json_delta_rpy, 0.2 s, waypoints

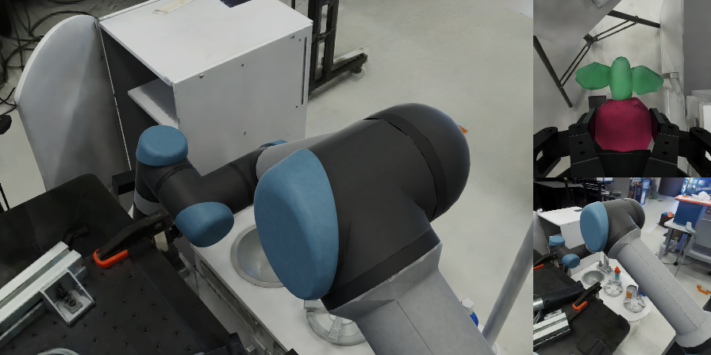R 802 183 45, 16 14 -98, -1 -99 -14, 51. Camera 118 403 914, 58 -41 -70, -58 -81 0

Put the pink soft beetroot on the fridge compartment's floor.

{"arm": {"position": {"x": 56.2, "y": -17.1, "z": -3.0}, "rotation": {"roll": -8.5, "pitch": -7.6, "yaw": -1.1}, "grip": 0.12}}
